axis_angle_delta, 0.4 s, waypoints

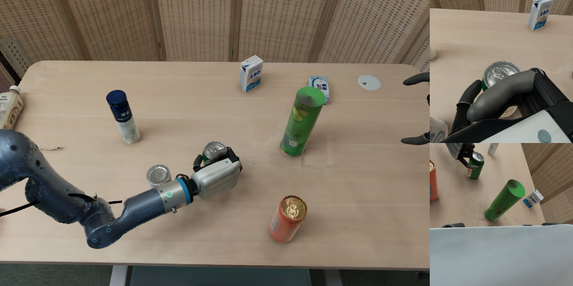R 398 -358 272, 37 73 -58, 89 -9 45, 104, tips -23 66 135, -33 160 136, -38 86 86, -49 82 73, -63 83 57. L 398 14 94, 83 11 -55, 13 -99 0, 65, tips -2 83 130, 10 143 143, 18 81 83, 34 79 73, 50 85 61. Camera 2 0 704, 58 2 -81, 3 -100 0

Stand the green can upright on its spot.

left position: 0.0 0.0 -0.6; rotation: 0.45 0.89 0.06 0.4; gripper: 1.8; thumb: 0.0 0.0 0.0; index: 0.0 -0.1 0.0
